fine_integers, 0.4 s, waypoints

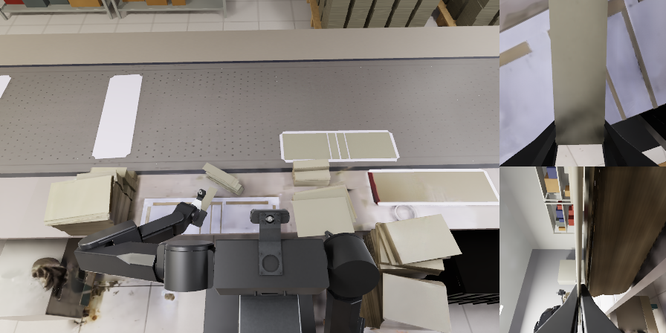R 208 -263 76, 86 51 0, 0 1 -100, 2. L 283 268 67, 23 -8 -97, -39 -92 -2, 37. Camera -159 43 1249, 50 0 -86, 0 -100 -1
20843,-26340,7583,-14070,8111,-8030,182,28325,26818,6730,30287,-6164,3733,3695

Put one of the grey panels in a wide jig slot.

20949,-26142,9512,-14086,8036,-8073,0,23438,25157,4502,30603,-3741,3488,2606
